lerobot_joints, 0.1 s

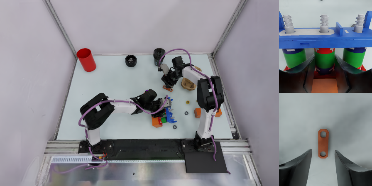R joints 14 116 84 -36 -20 -41, 421 -161 59, 26 42 -87, 86 -51 1, 46. L joints -56 106 55 11 26 20, 203 -100 66, 4 -82 -57, -100 -5 0, 36. Camera -183 30 969, 51 1 -86, 0 -100 -2
{"right_j1.pos": 13.8, "right_j2.pos": 116.3, "right_j3.pos": 84.4, "right_j4.pos": -36.0, "right_j5.pos": -20.3, "right_j6.pos": -41.1, "right_grip.pos": 52, "left_j1.pos": -56.1, "left_j2.pos": 105.8, "left_j3.pos": 55.2, "left_j4.pos": 10.6, "left_j5.pos": 25.6, "left_j6.pos": 19.5, "left_grip.pos": 41}

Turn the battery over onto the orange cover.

{"right_j1.pos": 13.8, "right_j2.pos": 116.3, "right_j3.pos": 84.4, "right_j4.pos": -36.0, "right_j5.pos": -20.3, "right_j6.pos": -41.1, "right_grip.pos": 53, "left_j1.pos": -54.1, "left_j2.pos": 108.1, "left_j3.pos": 46.3, "left_j4.pos": 40.1, "left_j5.pos": 31.6, "left_j6.pos": 11.0, "left_grip.pos": 23}
